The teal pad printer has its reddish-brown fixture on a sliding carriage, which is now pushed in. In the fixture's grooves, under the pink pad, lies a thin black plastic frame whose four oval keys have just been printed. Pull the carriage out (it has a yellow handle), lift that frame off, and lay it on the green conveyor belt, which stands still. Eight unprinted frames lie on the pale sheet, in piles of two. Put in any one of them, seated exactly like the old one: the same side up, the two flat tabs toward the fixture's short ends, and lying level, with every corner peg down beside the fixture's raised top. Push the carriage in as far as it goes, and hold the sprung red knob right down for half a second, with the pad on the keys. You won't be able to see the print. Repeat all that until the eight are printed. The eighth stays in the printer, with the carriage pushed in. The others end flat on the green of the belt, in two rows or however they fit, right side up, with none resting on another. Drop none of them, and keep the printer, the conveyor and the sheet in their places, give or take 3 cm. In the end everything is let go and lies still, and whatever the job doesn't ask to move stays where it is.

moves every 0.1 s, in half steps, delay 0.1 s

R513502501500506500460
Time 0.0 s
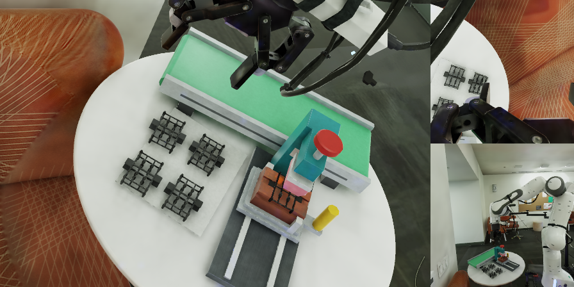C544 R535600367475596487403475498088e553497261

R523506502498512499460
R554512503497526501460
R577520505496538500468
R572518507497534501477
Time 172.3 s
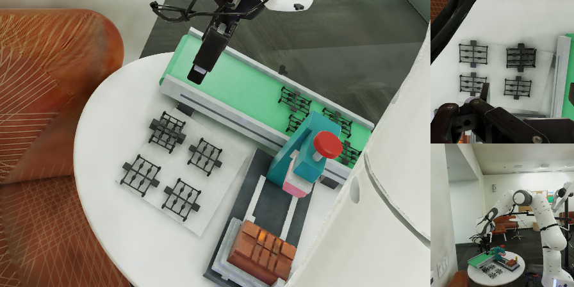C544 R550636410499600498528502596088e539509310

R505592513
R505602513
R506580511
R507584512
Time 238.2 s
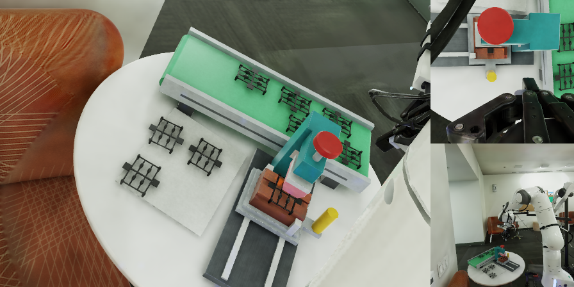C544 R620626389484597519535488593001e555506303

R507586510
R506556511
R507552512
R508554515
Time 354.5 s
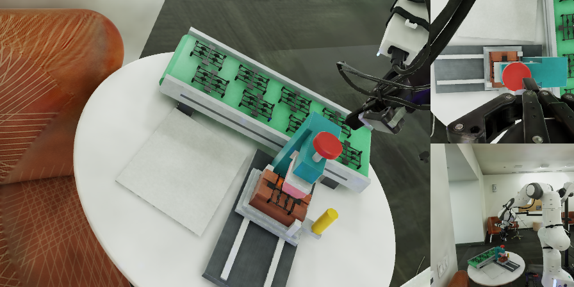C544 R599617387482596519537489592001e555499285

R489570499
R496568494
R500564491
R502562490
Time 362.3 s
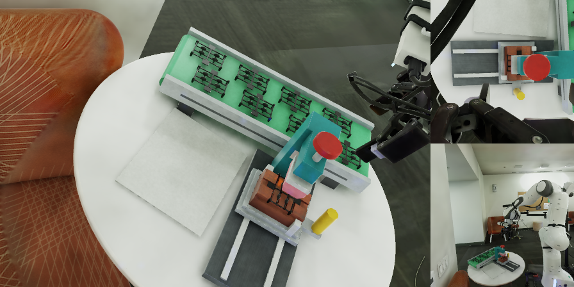C544 R600613377482597517536490593089e564499268

hold
hold
hold
hold
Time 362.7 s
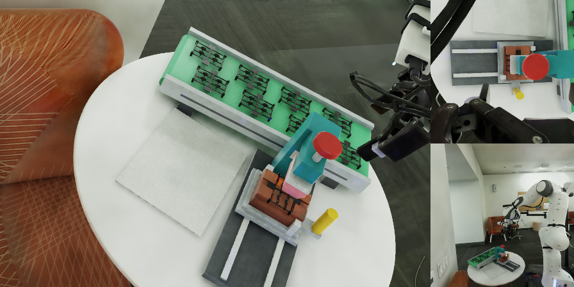C544 R600612377482597518536490593089e564499268

hold
hold
hold
hold
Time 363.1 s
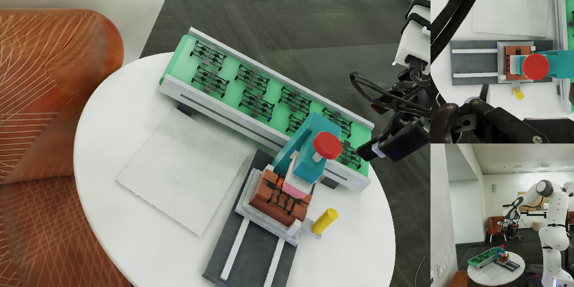C544 R600612377482597518536490593089e564499268

hold
hold
hold
hold
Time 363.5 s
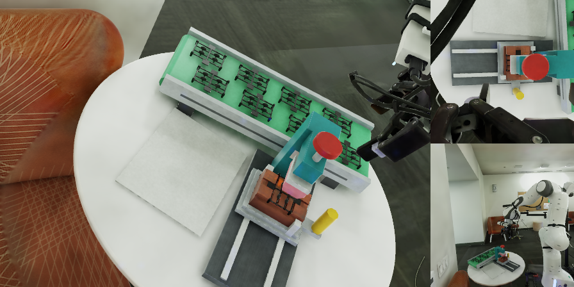C544 R600612377482597518536490593089e564499268

done
